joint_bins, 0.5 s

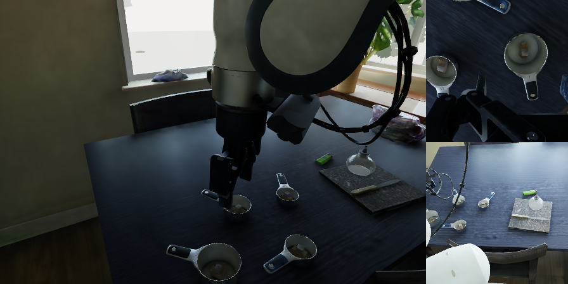R joints 30 21 1 -122 -3 145 1, 496 302 201, 3 0 -100, -55 84 -2, 81. Camera 186 513 483, 79 -42 -45, -47 -88 0

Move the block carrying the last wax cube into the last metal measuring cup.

124 101 126 116 130 115 121 231
